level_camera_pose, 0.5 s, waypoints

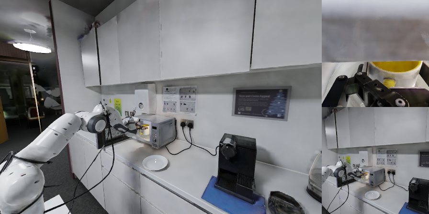R -180 390 1260, 63 25 73, 76 -1 -65, 80. Camera 540, 0 13 99, 100 2 0
R455598565563525573576499435080

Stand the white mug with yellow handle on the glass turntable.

R457605570562525574576500435040
